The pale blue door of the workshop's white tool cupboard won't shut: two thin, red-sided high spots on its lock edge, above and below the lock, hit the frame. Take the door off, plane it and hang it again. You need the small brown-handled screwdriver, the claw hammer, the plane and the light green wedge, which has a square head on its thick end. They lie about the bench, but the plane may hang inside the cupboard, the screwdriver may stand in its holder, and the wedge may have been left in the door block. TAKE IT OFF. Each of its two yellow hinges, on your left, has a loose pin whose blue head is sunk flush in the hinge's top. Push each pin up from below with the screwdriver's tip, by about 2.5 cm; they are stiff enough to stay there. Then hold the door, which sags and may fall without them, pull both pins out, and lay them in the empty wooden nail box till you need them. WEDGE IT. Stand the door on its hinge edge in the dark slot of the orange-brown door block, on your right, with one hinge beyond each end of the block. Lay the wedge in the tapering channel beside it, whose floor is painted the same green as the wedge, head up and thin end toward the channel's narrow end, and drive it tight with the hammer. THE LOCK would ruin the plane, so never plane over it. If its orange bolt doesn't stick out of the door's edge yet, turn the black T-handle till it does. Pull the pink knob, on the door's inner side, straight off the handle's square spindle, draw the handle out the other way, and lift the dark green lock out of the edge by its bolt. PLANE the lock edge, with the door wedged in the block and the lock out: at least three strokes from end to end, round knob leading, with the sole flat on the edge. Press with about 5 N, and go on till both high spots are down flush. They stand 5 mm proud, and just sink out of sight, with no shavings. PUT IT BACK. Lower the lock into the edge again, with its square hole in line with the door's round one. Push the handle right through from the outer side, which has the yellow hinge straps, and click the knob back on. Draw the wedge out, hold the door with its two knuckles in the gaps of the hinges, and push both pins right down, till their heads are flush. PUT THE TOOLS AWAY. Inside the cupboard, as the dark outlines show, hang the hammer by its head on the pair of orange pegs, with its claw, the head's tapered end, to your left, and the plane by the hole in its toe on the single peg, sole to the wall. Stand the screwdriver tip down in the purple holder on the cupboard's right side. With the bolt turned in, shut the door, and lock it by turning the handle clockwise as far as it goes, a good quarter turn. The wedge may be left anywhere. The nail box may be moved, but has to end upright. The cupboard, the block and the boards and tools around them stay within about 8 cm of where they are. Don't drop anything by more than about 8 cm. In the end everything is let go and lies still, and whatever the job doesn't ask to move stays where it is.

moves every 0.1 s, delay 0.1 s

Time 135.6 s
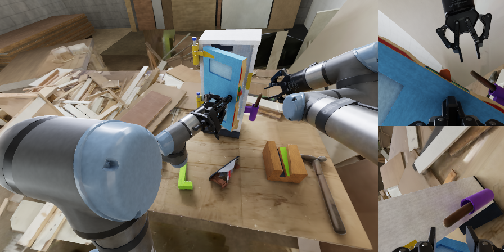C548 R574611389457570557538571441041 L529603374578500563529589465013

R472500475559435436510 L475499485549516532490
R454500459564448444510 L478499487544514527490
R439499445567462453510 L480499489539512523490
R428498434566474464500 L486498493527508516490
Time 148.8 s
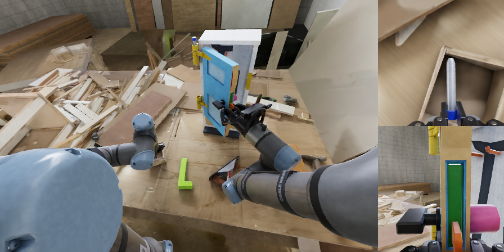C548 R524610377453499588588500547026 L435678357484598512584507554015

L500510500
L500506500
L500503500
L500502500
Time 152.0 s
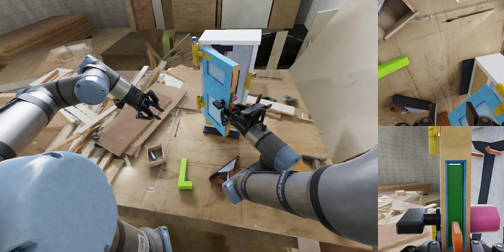C548 R524610377453499588588500547026 L458617377560580508525472593040

L536412538489469458500
L536412538490469458500
L536412537490470458500
L536411537491470459500
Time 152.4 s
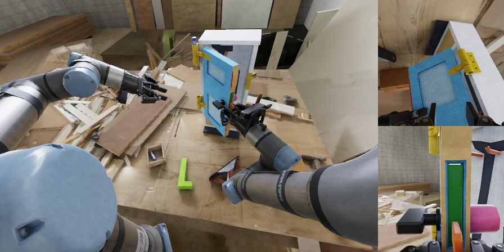C548 R524610377453499588588500547026 L467596386580556521491477597040

L538414535491473462500
L538418533492477467500
L533434523494484474500
L538435522495489481500
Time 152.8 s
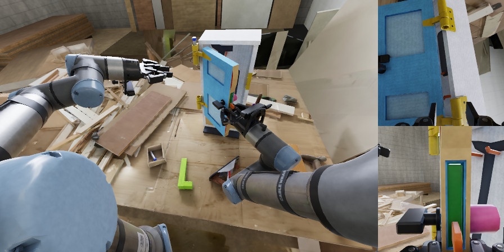C548 R524610377453499588588500547026 L475577396586533538463491592040

L544435524496492485500
L543441522498495491500
L540446521499497494500
L529463515500498497500
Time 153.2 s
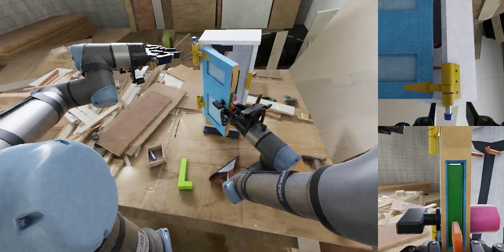C548 R524610377453499588588500547026 L484562402587522544455499589040

L519476510
L511487505
L506493503
L503496501
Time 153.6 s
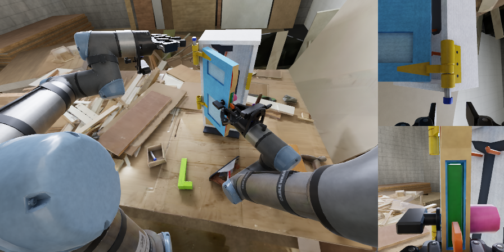C548 R524610377453499588588500547026 L489555404587521545454500589040

L501498501
hold
hold
hold
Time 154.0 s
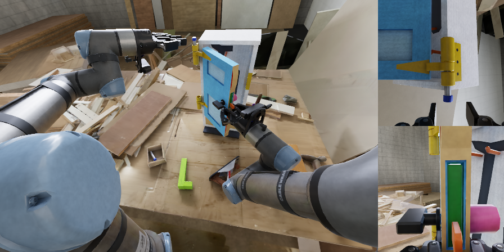C548 R524610377453499588588500547026 L490554405587521545454500589040

hold
L504501502
L507502503
L514504507
L520505510
L525506512
L528506513
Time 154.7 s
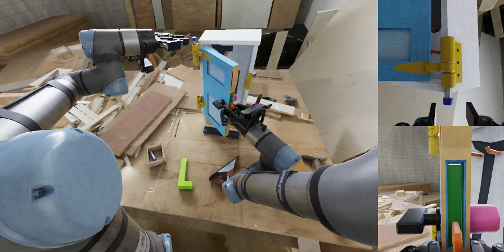C548 R524610377453499588588500547026 L493555406587521545454500589040

L526505512
L523505511
L516503508
L510502505
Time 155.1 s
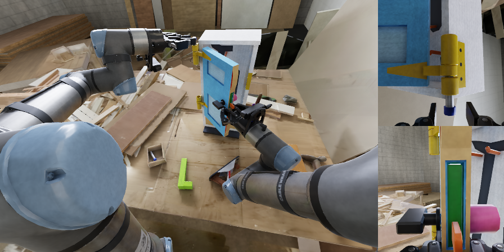C548 R524610377453499588588500547026 L499556409587521545454500589040

L505501503499501500460
L503501501499501500460
L501500500499500500460
hold
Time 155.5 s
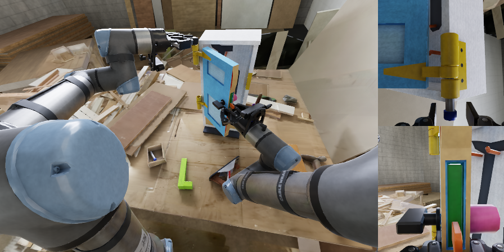C548 R524610377453499588588500547026 L501557410587521545454500589034

L500500499500500500471
L500500500500500500484
L500500500500500500484
L500500500500500500484
L500495500
L500490500
L500480500
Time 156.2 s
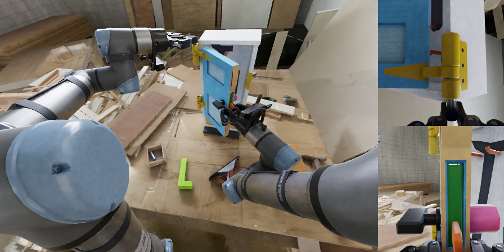C548 R524610377453499588588500547026 L501557410587521545454501589015

L500470500
L499463499
L499460499
L499462499
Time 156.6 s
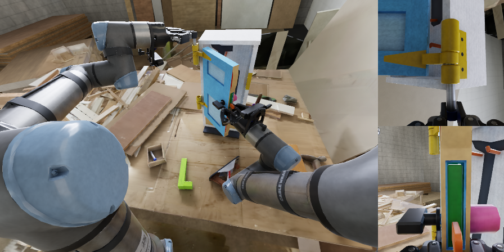C548 R524610377453499588588500547026 L501551410587521545454501589015

L500467499
L500476499
L500484500
L488489495
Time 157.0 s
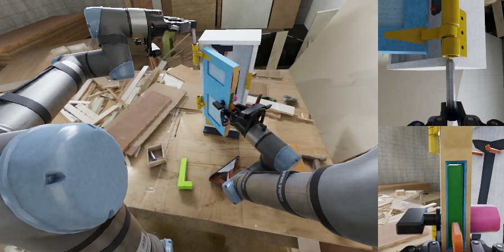C548 R524610377453500588588500547026 L501543410587521545454501589015

L477491490
L457500480497497501490
L441510471493494502490
L439534468485488504490
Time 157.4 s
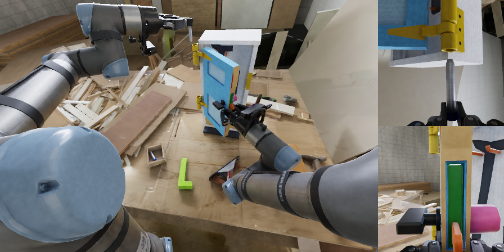C548 R524610377453500588588500547026 L496542408587522545454501589015

L442555468477483505490
L449573470471478506490
L454585471468476507490
L458592472465474508490
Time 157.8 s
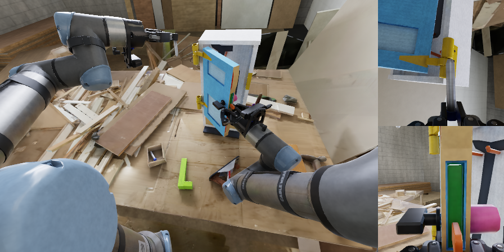C548 R524610377453499588588500547026 L482552401579533551443513581015

L459595472465473508490
L460596472464473508490
L460596472464473508490
L461596472464473508490
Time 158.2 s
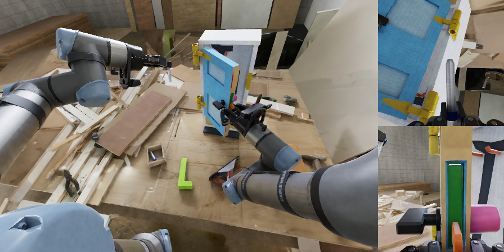C548 R524610377453499588588500547026 L472575394565553554426530560015

L461596472464473509490
L462596472464473509490
L462596471464473509490
L462595471464473509490
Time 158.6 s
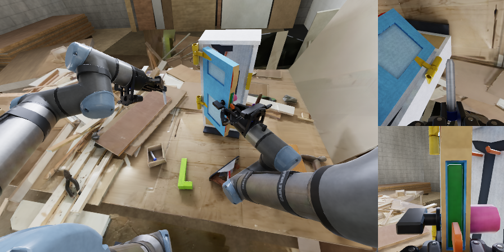C548 R524610377453499588588500547026 L463598388549573548413538531015

L462596471464473508490
L462596471464472508490
L462595471464472508490
L462595471464473509490
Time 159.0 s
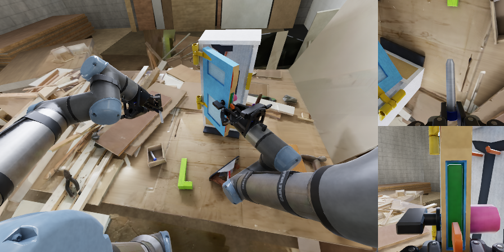C548 R524610377453499588588500547026 L454621381534588533407537499015

L463595471463473509490
L463595470463473509490
L463595470463473509490
L468583474468476508490
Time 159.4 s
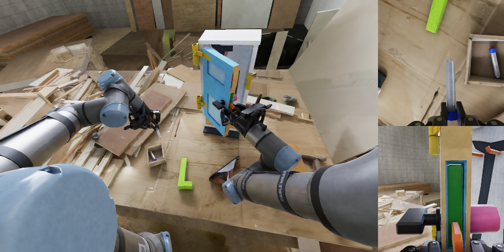C548 R524610377453499588588500547026 L445643374523597511409525468015

L472571478473479507490
L480549485481486505490
L487531491488491503490
L493517495494495501490
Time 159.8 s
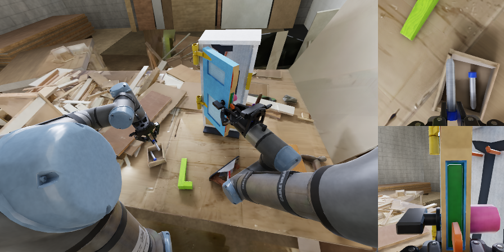C548 R524610377453499588588500547026 L438661369517598491415510448015

L496508498497497500490
L498504500
L499502500
hold
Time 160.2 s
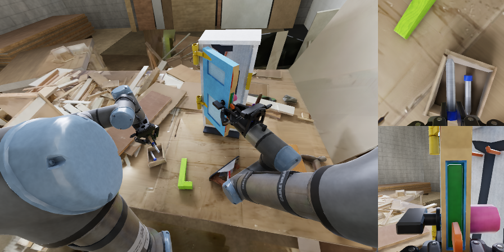C548 R524610377453499588588500547026 L437664368516598488417507445015

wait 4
L500507500
L501514500
L501521500
L501527498
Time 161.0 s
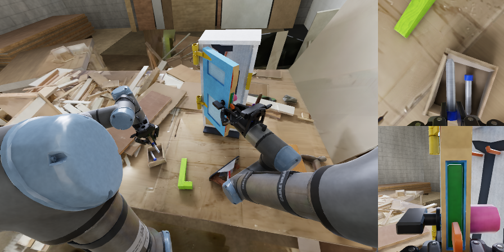C548 R524610377453499588588500547026 L437665368517598488417507444015

L501522498
L501516498
L501513499
L501513499
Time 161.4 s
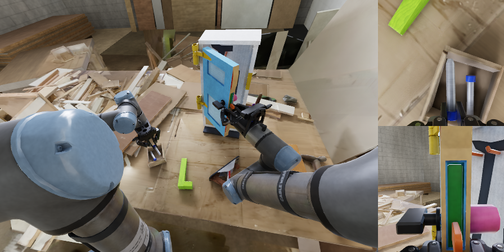C548 R524610377453499588588500547026 L437670368517598488417507444015

L501516499
L501520499
L501523499
L501525499
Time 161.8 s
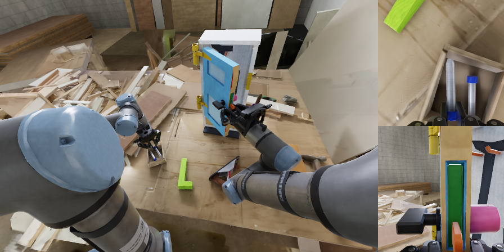C548 R524610377453499588588500547026 L437674368517598488417507444015

L501522499
L501520499
L501513499
L500508500
